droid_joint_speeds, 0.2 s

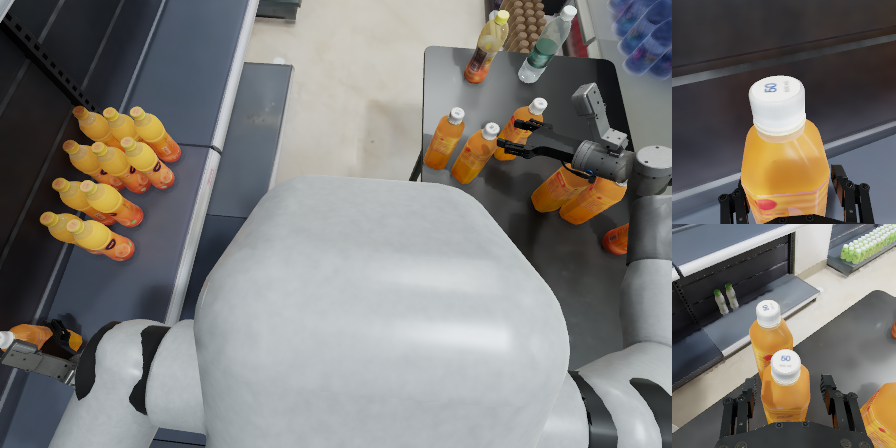R joints 20 47 -7 -73 23 15 63, 535 -303 226, 56 71 -42, 79 -61 0, 59. L joints 62 22 -21 -88 -62 -39 31, 10 693 48, 30 92 -25, 95 -31 0, 71. Camera 17 26 894, 37 4 -93, 11 -99 0

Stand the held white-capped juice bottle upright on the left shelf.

[0.23, -0.28, -0.24, 0.23, -0.17, -0.08, -0.13, 0.16, 0.11, -0.10, 0.04, -0.18, 0.12, -0.05, 0.11, 0.00]
